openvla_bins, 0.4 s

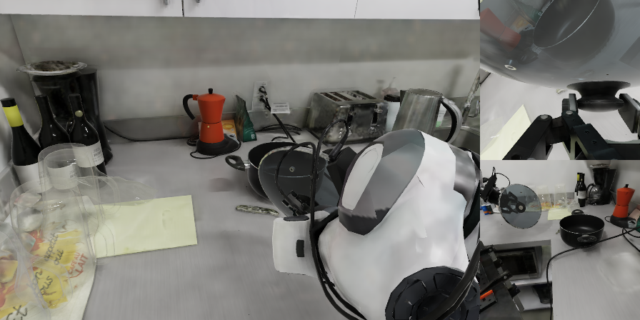R 117 100 539, -6 -3 100, 72 69 6, 47. Camera 509, 2 -88 -47

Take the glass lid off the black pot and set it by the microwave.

126 157 124 137 126 71 18
